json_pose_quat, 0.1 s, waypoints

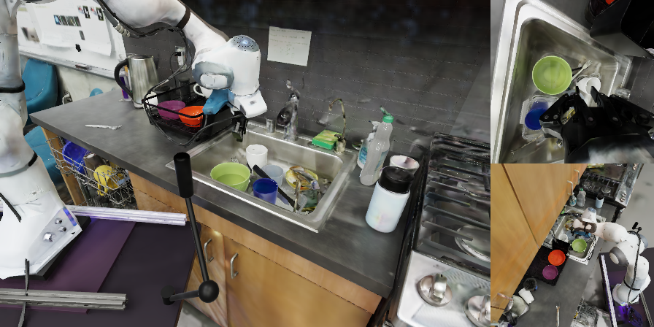R 525 332 222, -7 37 -93, 22 91 35, 34. Camera 594 -501 644, -5 84 -54, 100 7 1
{"arm": {"position": [0.525, 0.332, 0.222], "rotation": [0.054, -0.104, -0.976, -0.186], "gripper": 0.034}}

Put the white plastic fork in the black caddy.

{"arm": {"position": [0.515, 0.406, 0.135], "rotation": [0.117, 0.033, -0.976, -0.178]}}
